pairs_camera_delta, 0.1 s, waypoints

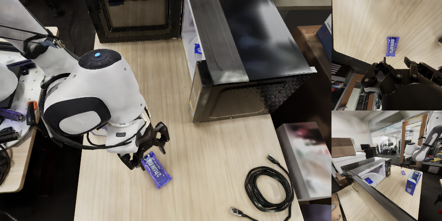R -38 139 606, 22 67 71, 77 -56 29, 68. Camera 705, 0 -45 -89

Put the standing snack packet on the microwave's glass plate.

position x=-1 y=+10 z=+4 rotation rx=+0.5 ry=+0.5 rz=+1.1 grip=-1
